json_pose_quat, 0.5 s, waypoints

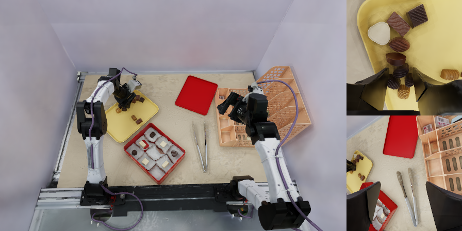R 309 -261 251, 82 11 -56, -17 -89 -42, 87. L 507 245 24, 25 -33 -91, -80 -60 0, 47. Camera -144 10 979, 51 -3 -86, -3 -100 2
{"right": {"position": [0.309, -0.261, 0.251], "rotation": [0.155, -0.864, 0.176, -0.444], "gripper": 0.087}, "left": {"position": [0.507, 0.245, 0.024], "rotation": [0.095, 0.874, -0.435, 0.193], "gripper": 0.047}}

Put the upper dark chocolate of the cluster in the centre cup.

{"left": {"position": [0.507, 0.245, 0.026], "gripper": 0.017}}
